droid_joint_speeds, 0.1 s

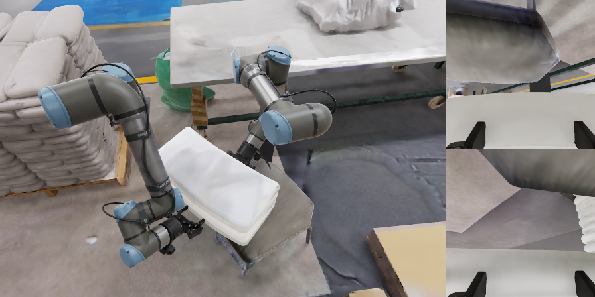R joints 95 -173 -140 88 45 -146, -385 -64 -119, -57 64 -52, -75 -66 0, 88. L joints -252 -150 -85 -71 145 -313, -528 98 -119, 58 -66 -49, 75 66 1, 88. Camera -989 28 843, 63 -7 -78, -15 -99 -3

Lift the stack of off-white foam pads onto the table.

[-0.36, 0.00, 0.01, 0.28, 0.47, -0.52, 0.00, 0.04, -0.03, 0.21, -0.37, -0.14, -0.24, 0.00]
